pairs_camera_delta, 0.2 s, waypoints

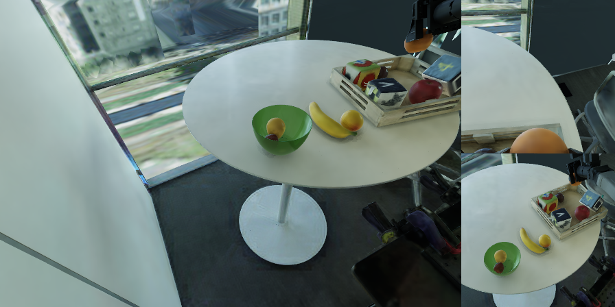R 601 -370 715, 5 -28 96, 97 -20 -11, 65. Camera 457, -9 -69 -72

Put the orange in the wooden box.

position x=+10 y=+13 z=+26 rotation rx=-2.3 ry=+1.8 rz=+0.1 grip=-4
